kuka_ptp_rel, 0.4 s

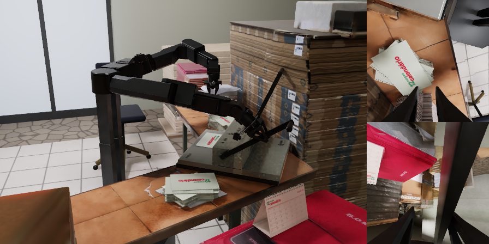R joints -89 10 116 -16 66 4 -32, 800 -250 231, 76 -2 -65, 0 100 -3, 44. L joints 109 -56 -116 94 91 -40 -76, 413 303 228, 0 0 -100, -97 -25 0, 24. Camera 942 -1669 807, -32 88 -34, 94 34 0

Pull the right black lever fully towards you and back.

R: PTP_REL {A1 0.46, A2 0.00, A3 -3.95, A4 0.37, A5 3.57, A6 -0.11, A7 -0.63}
R: GRIP(44.9)
L: GRIP(24.8)
